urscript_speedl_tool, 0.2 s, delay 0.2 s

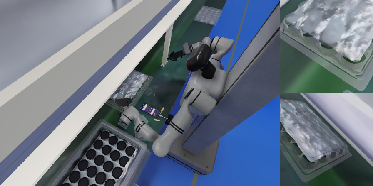R 252 830 980, -82 57 8, -24 -47 85, 0. L -114 911 475, -18 86 49, 98 13 14, 6. Camera 1006, 0 81 59, 100 0 0

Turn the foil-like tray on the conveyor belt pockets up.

speedl(in_tool([0.055, 0.000, 0.147, 0.01, 0.02, -1.11]), a=5) # right
rq_move(255) # right
speedl(in_tool([0.068, -0.038, 0.022, 0.05, 0.18, 1.16]), a=5) # left
rq_move(255) # left
